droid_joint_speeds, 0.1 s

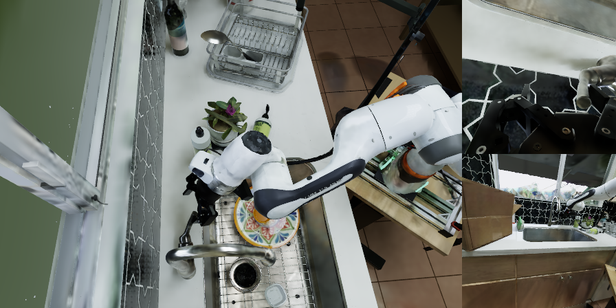R joints -31 33 -7 -84 16 150 -17, 680 -499 365, 48 -28 -83, 51 86 1, 88. Camera 796 -246 1219, -35 -29 -89, -64 77 0

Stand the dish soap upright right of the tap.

[0.00, 0.00, 0.00, 0.00, 0.00, 0.00, 0.00, 0.00]
